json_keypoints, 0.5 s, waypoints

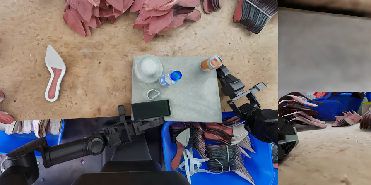R 434 -417 34, 87 41 -28, -29 -6 -96, 11. L 187 -148 23, 29 -96 -5, 2 -4 100, 45. Camera 300 -7 767, 2 -5 -100, -1 -100 5
{"right": {"points": [329.7, -466.0, 68.4, 438.2, -416.2, 49.0, 429.3, -418.0, 19.4]}, "left": {"points": [152.6, -32.9, 28.4, 187.7, -149.1, 55.4, 186.5, -146.2, -10.0]}}

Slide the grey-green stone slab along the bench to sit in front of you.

{"right": {"points": [327.5, -434.2, 67.4, 433.5, -378.5, 49.4, 424.3, -379.6, 19.4]}, "left": {"points": [154.8, -16.2, 23.9, 191.4, -131.8, 38.2, 190.5, -128.8, -6.8]}}
